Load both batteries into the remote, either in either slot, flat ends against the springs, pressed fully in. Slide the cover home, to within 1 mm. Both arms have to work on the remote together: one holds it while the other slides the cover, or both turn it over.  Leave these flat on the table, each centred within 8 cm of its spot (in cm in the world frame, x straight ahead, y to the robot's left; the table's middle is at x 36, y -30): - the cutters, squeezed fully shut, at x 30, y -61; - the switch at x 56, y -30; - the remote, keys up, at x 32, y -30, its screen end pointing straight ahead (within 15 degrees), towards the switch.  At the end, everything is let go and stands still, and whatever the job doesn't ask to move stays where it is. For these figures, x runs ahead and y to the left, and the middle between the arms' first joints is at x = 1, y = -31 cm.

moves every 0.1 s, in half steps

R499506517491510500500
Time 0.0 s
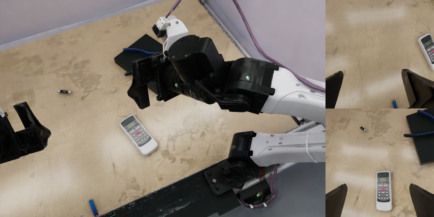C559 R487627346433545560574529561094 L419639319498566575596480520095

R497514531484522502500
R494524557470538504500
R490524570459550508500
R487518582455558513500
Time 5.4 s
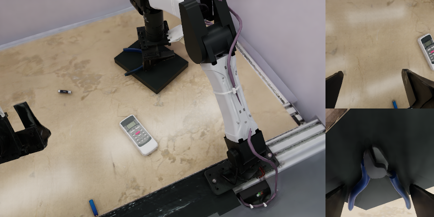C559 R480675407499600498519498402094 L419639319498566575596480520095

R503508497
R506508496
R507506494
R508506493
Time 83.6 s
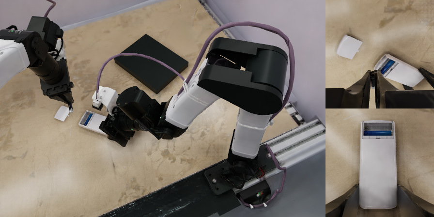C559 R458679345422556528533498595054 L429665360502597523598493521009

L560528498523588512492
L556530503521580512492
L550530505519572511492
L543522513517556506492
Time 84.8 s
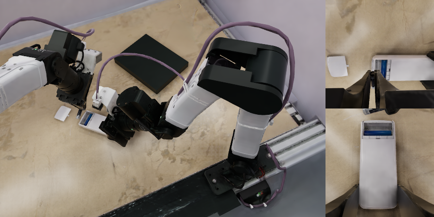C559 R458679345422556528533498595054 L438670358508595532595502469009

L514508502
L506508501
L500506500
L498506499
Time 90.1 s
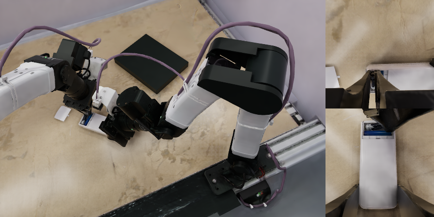C559 R458679345422556528533498594054 L439678357509595528594501467014

L499500497500500500508
hold
L502498505
L500498504
L500482504
L502466505
L505450504503498499500
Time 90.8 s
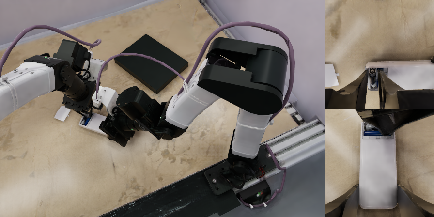C559 R458679345422556528533498594054 L439678356508596526594501467019

L506432505
L507436514508498497500
L509448515511498496500
L508466512511498496491
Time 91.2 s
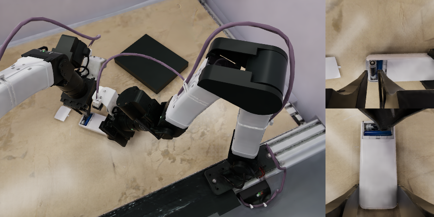C559 R458679345422556528533498594054 L439675355507597524594501467017

L509474515511498496491
L508478517512498497494
L508484517512498497490
L508490517512498497491
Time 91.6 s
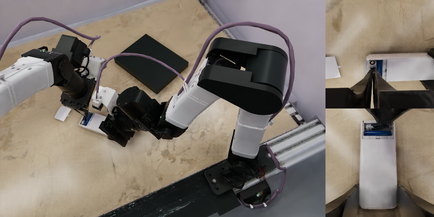C559 R458679345422556528533498594054 L439675355507597524594501467003

L508496517512498497495
L509496515511498496500
L509492515511498496500
L508488517511498496500
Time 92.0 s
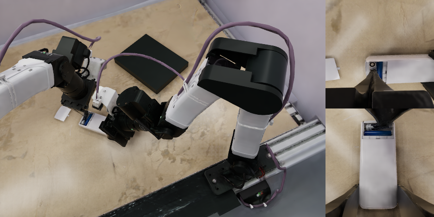C559 R458679345422556528533498594054 L439676355507597524594501467000

L509490515511498496500
L507490514511498496500
L507490514511498496500
L506488511508498497500
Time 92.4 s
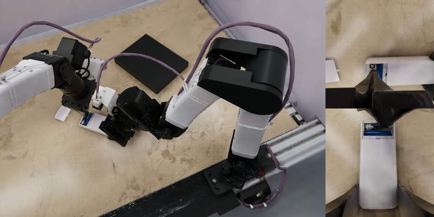C559 R458679345422556528533498594054 L439676356508596525594501467000

L506484511508498497500
L506484511508498497500
L506484511508498497500
L504486511507500499500
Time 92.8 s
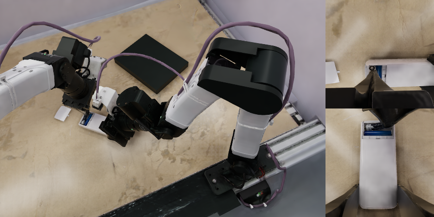C559 R458679345422556528533498594054 L439676357508596528595501468000

L500488504
L499492497
L496494494
L496498494
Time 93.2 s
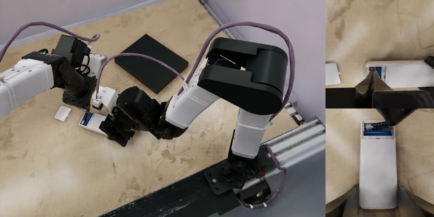C559 R458679345422556528533498594054 L440674358509595530595501468000

L497500492
L497502492
L497502492
L498502495
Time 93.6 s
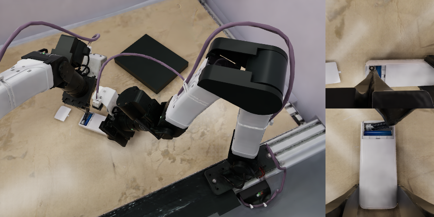C559 R458679345422556528533498594054 L440674358509595529595501468000

L500502496
hold
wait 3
L499514502
L500528500
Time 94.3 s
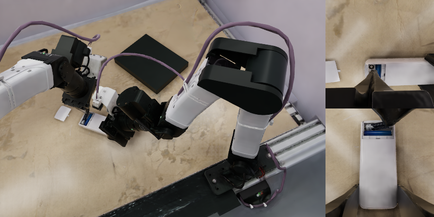C559 R458679345422556528533498594054 L440675357509596528595501468000

L498542499
L498548504
L500540509
L499542506
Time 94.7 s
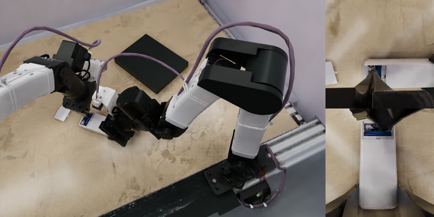C559 R457679345422556528533498594054 L439677356508596528595501468000

L497544503
L496548500
L495554498
L495558496
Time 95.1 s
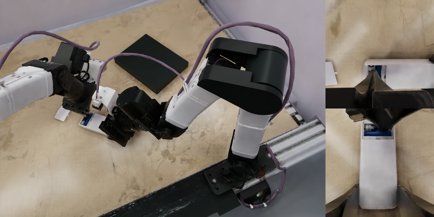C559 R457679345422556528533498594054 L439677356509595531595502468000

L495564491
L495564491
L495564491493500501500
L493564490491500500500
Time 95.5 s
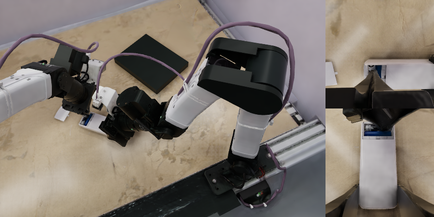C559 R457679345422556528533498594054 L439678356509594533595502468000

L495564491490500502500
L495562491490500502500
L497562492490500502500
L495562491490500502500
L495562491490500502500
L495562491490500502500
L495568491490500502500
L495574491490500502500
L495580491490500502500
L495582491490500502500
L495582491490500502500
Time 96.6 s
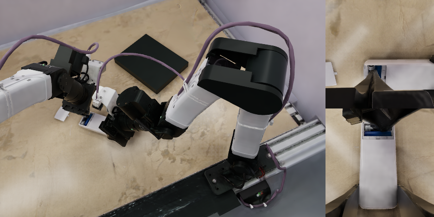C559 R457679345422556528533498594054 L439678356509594533595502468000

L497582492490500502500
L495578491490500502500
L495578491490500502500
L495578491488500501500
L496578489488500501500
L496578489488500501500
L498578490488502501500
L500552496488502501500
L502526501488500501500
L504500506488500501500
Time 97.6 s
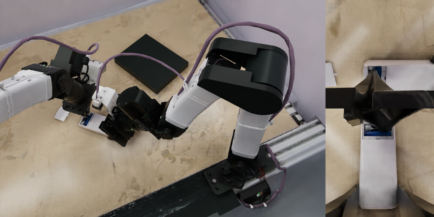C559 R457679345422556528533498594054 L439678356509594533595502468000

L505476509490500502500
L503450508493500501500
L502436505
R502502496 L492452499492486499514
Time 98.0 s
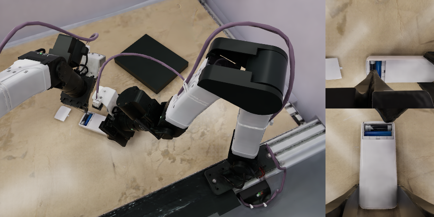C559 R457679345422556528533498594054 L439671357508595530595502468000

L485466495488472497508
L469478495485450493515
L461480500484432493506
R502502496 L449484506484420491516
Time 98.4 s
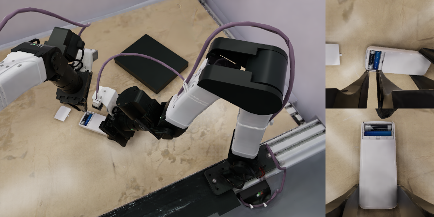C559 R457679345422556528533498594054 L437667355506596526599498486016

R501502498 L441490509482412492511
L442502507480410491517
L445512506477410492511
L447522505475410491517
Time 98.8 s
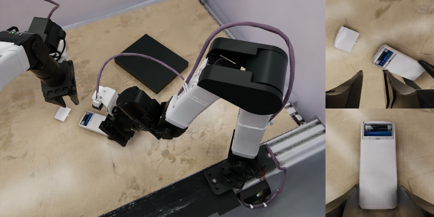C559 R457679345422556528533498594054 L429663357501598522596493526036

L447526505473410492511
L447526507473410492518
L446524509473408492511
L447526507473408492518
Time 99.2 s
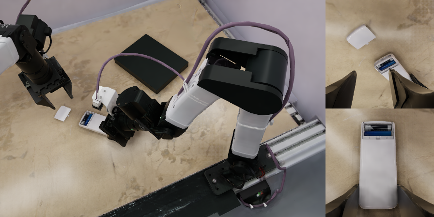C559 R457679345422556528533498594054 L422663359498599513578493563055

L447528505473408492511
L455532504475418491514
L462536503477426492507
L476536500479442493508
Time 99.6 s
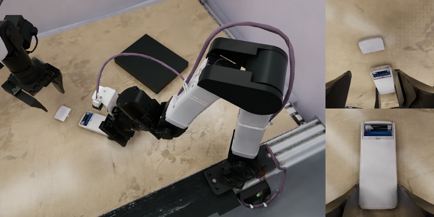C559 R457679345422556528533498594054 L415665360498600504549497587070

L486536502483454494500
L493530501487468494500
L496528500489480495500
L494524499491486496500
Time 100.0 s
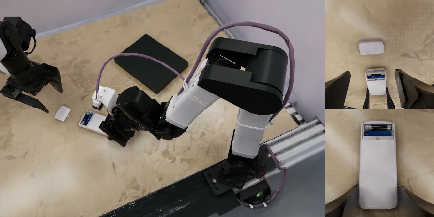C559 R457679345422556528533498594054 L415666361499600502537499593073

L492524499490490498500
L491524500492492499500
L491524500492494499500
L492522499492494499500
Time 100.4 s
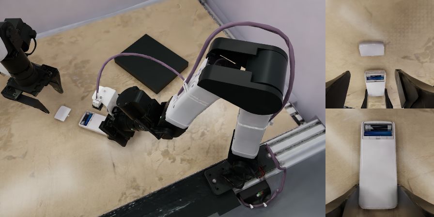C559 R457679345422556528533498594054 L414668361499600499535501594073

L494514499495496498500
L498504499
L502496501
L502496501
